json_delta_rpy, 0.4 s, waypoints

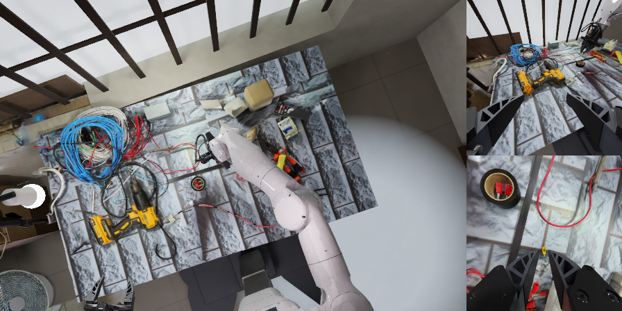R 550 -33 29, 6 22 -97, 98 18 10, 17. L 252 419 189, 74 -29 -61, -38 -92 -2, 90. Camera 401 -48 1464, 8 -3 -100, -35 -94 0

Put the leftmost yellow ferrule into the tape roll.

{"right": {"position": {"x": 1.1, "y": 1.7, "z": -15.4}, "rotation": {"roll": -0.3, "pitch": 0.1, "yaw": 0.2}, "grip": 0.03}}
